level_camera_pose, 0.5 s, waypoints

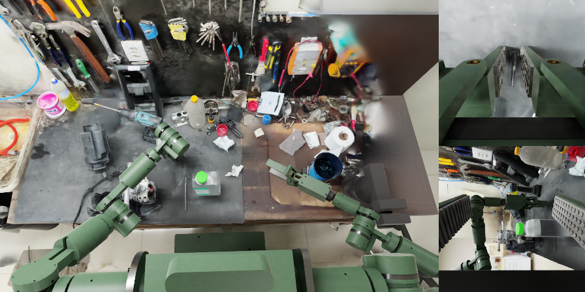R 165 994 312, -82 21 52, 26 97 1, 85. L -207 1271 439, -1 100 5, 99 1 14, 17. Camera 1296, -1 93 36, 100 1 0
R541748328418521552526597501085 L448818360499600505599501514017

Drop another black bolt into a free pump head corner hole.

R541749328418522553526597501085 L449820360499600505600500507019
